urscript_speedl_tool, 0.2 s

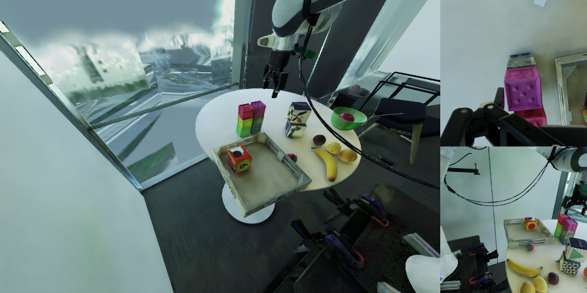R 217 291 611, -3 100 0, 20 1 -98, 87. Camera 516, -1 72 69, 100 1 0

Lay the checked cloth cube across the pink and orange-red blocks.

speedl(in_tool([0.293, 0.032, -0.038, 0.06, -0.20, 0.52]), a=5)
rq_move(1)
